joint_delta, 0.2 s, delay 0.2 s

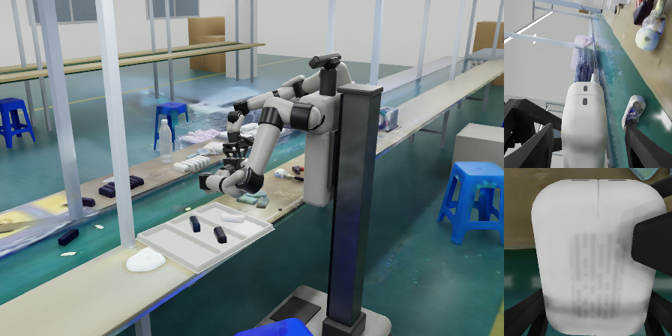R joints -65 24 -69 -79 -20 -45 -79, 410 -15 126, -17 0 -99, 0 100 0, 59. L joints -5 37 -22 -98 -61 -70 7, 359 11 125, 1 -100 0, -18 0 -98, 48. Camera -785 1532 807, 55 -76 -34, -81 -59 0

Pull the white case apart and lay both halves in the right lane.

R500500500500500500500459 L502495501498496498502501
